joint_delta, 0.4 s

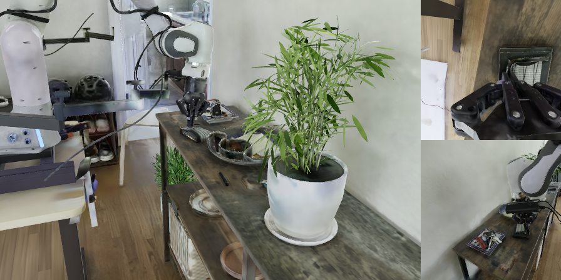R joints 2 22 -7 -127 -7 140 78, 504 -61 51, -17 -11 -98, 96 21 -19, 7. Camera 120 -1325 553, 31 86 -39, 94 -34 1

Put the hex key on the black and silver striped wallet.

R505495494487484521503493
